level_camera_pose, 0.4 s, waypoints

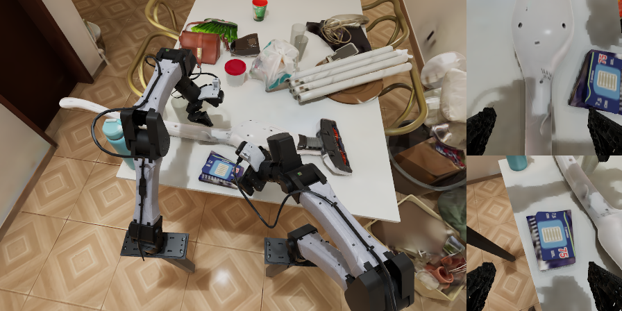R 21 677 343, -65 66 38, 50 0 87, 93. L -79 680 567, 56 82 -13, -17 -3 -98, 93. Camera 838, -1 86 50, 100 1 0
R505669336435566538550500587093 L480670392556582487483497402093

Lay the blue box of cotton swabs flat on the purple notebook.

R505669336434565538550500587094 L481670392556582489483498401094
